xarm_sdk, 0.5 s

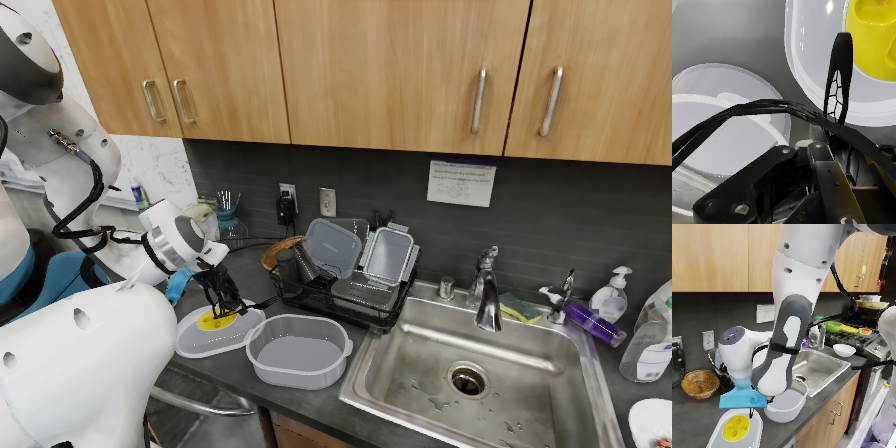R 447 187 103, 18 -35 -92, 76 64 -10, 14. Camera -57 -327 697, 81 36 -47, 38 -92 -6
arm.set_servo_cartesian([446.7, 186.6, 102.8, -173.9, 22.3, 132.4])
arm.set_gripper_position(136)

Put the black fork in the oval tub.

arm.set_servo_cartesian([420.2, 120.7, 106.9, -177.8, 20.8, 119.8])
arm.set_gripper_position(2)
